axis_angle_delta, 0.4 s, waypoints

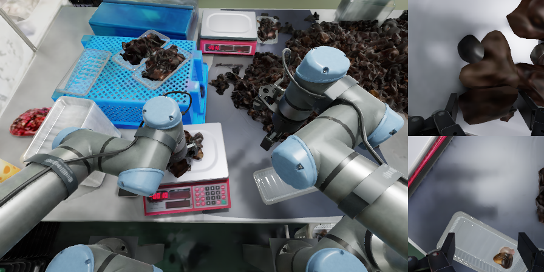R 355 -214 200, 0 0 -100, 72 -69 0, 70. L 300 88 123, 0 0 -100, 47 -88 0, 69. Camera 75 2 759, 46 0 -89, 1 -100 0

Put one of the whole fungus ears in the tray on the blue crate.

right position: 0.0 0.0 0.0; rotation: 0.82 0.57 0.04 0.1; gripper: 7.0
left position: -0.1 0.0 -0.1; rotation: 0.85 0.53 -0.02 0.2; gripper: 0.1
